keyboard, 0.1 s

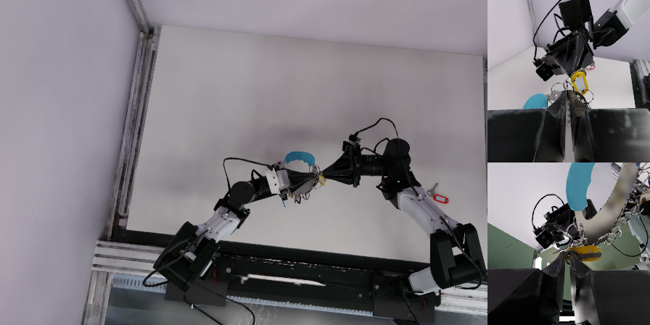R 221 1147 247, -99 9 6, 5 83 -55, 2. L 171 1154 239, 95 -18 26, 26 -2 -96, 2. Camera 1369, 0 97 23, 100 0 0

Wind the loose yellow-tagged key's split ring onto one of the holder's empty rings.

R> d2 r3 s2 x2 L> a1 r1 w2 x2
